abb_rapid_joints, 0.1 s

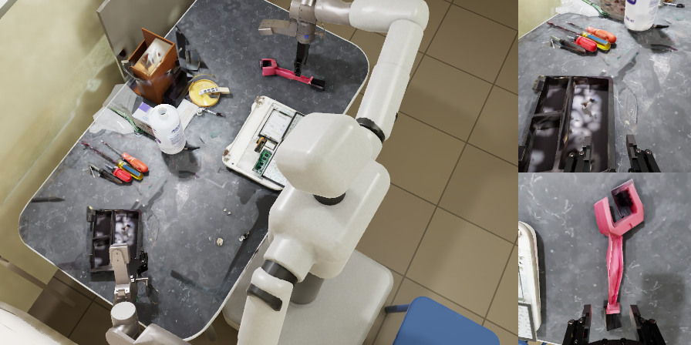R joints -42 105 16 -87 77 63 29, 330 -493 80, -7 9 -99, 19 -98 -10, 47. L joints 15 44 -13 -100 -15 18 -60, 412 292 81, 50 -66 -56, -80 -60 -1, 42. Camera -115 461 1649, 21 -33 -92, -84 -54 0
T_ROB_R: MoveAbsJ [-42.5,105.1,15.9,-86.5,77.1,62.8,28.5], vmax, fine, tool0;
T_ROB_R: g_MoveTo 47.2;
T_ROB_L: MoveAbsJ [15.2,44.0,-12.9,-99.8,-15.2,17.8,-60.5], vmax, fine, tool0;
T_ROB_L: g_MoveTo 42.1;

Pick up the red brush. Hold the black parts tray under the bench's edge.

T_ROB_R: MoveAbsJ [-45.4,107.8,16.4,-85.5,80.4,63.4,26.1], vmax, fine, tool0;
T_ROB_R: g_MoveTo 45.7;
T_ROB_L: MoveAbsJ [15.1,44.3,-12.0,-99.0,-15.3,17.1,-60.5], vmax, fine, tool0;
T_ROB_L: g_MoveTo 41.1;
